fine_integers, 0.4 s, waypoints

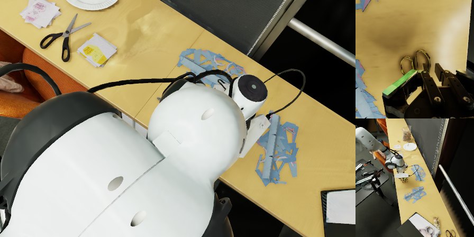R 402 -441 29, 0 0 -100, -72 69 0, 23. Camera 156 -197 852, 34 -16 -93, -5 -99 15
40150,-44068,2859,12336,-28846,15,2319

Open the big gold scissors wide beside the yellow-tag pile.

40162,-43854,1442,12300,-28873,24,2323
